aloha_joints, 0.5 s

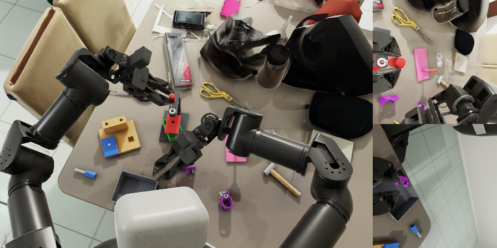R joints -87 -40 103 -101 -48 -4 60, 304 51 167, -49 66 -56, 77 64 7, 14. L joints -70 33 -50 -86 21 42 -77, 537 22 268, -5 -76 -65, -100 7 0, 19. Camera 32 -48 1164, 42 2 -91, 7 -100 1
[-1.228, 0.574, -0.874, -1.496, 0.375, 0.732, -1.353, 0.20, -1.512, -0.697, 1.790, -1.769, -0.830, -0.073, 1.045, 0.15]

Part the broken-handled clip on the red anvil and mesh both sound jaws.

[-1.228, 0.574, -0.874, -1.496, 0.375, 0.732, -1.353, 0.00, -1.560, -0.600, 2.012, -1.448, -0.721, -0.572, 1.246, 0.14]
